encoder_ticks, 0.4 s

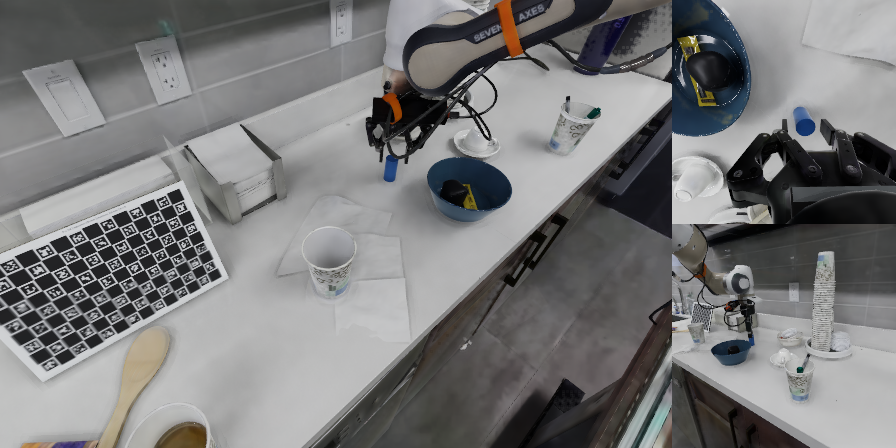R joints -10 37 20 -90 -15 124 60, 690 74 64, -1 0 -100, 70 71 -1, 53. Camera 267 607 556, 52 -44 -73, -64 -77 1
1933,2467,2275,1023,1877,3456,2733,53

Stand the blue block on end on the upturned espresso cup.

1935,2472,2270,1011,1872,3486,2737,54
